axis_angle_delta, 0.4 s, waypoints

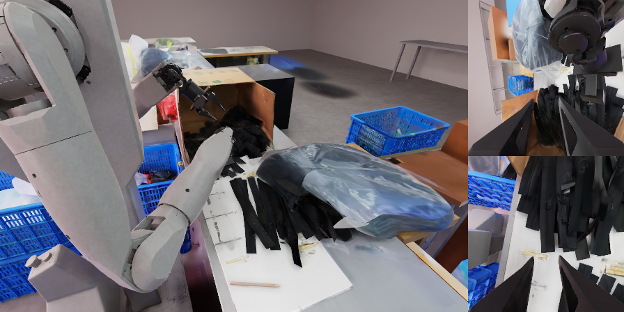R 379 67 51, -8 42 -91, 99 15 -2, 41. L 412 102 282, 68 -27 -68, -71 1 -71, 43. Camera 174 -689 628, 30 79 -54, 94 -35 0

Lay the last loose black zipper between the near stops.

right position: -0.1 0.9 0.0; rotation: 0.01 -0.24 0.97 0.9; gripper: 4.3
left position: 0.0 0.0 0.0
